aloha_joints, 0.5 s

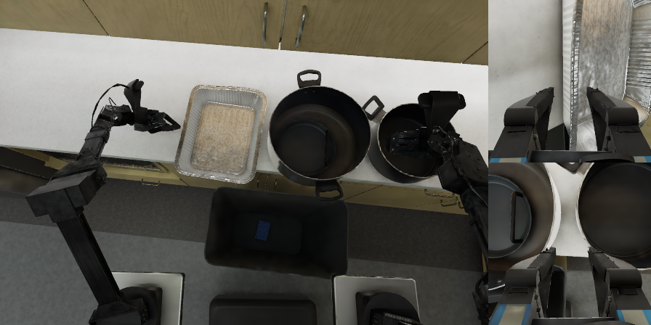R joints -12 4 24 10 38 -19, 417 -366 256, 39 0 -92, -4 -100 -2, 35. L joints 13 54 -17 -49 63 45, 524 279 87, 15 -66 -73, -11 -75 65, 36. Camera 181 12 970, 25 3 -97, 1 -100 -3
[0.218, 0.934, -0.293, -0.864, 1.105, 0.792, 0.48, -0.206, 0.067, 0.423, 0.181, 0.662, -0.328, 0.46]

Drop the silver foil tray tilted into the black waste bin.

[0.127, 1.047, -0.361, -0.910, 1.027, 0.787, 0.46, -0.206, 0.067, 0.423, 0.181, 0.662, -0.328, 0.46]
